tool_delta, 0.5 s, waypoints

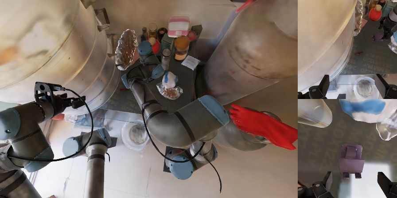R -82 968 432, -2 100 -1, -6 -1 -100, 87. L -387 619 167, 8 87 49, 99 0 -16, 88. Camera 1573, -8 97 23, 100 8 0

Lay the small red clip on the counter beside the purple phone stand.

R470518474500488492449
